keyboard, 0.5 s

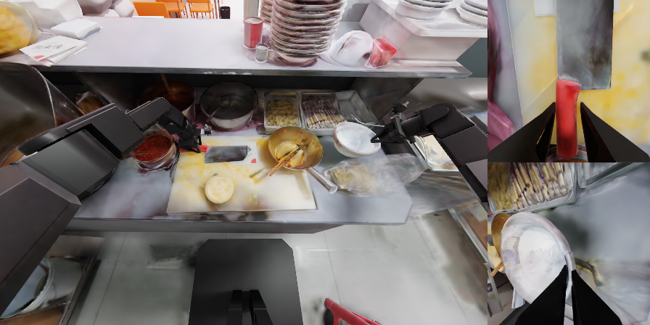R 507 460 372, -40 89 21, 91 41 -4, 6. L -192 558 403, 28 96 1, 2 0 -100, 39. Base. Camera 596, 1 86 51, 100 -1 0

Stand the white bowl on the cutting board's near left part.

R> a11 r47 s26 i1 q2 l1 x6 L> d3 r16 s3 k1 e1 z35
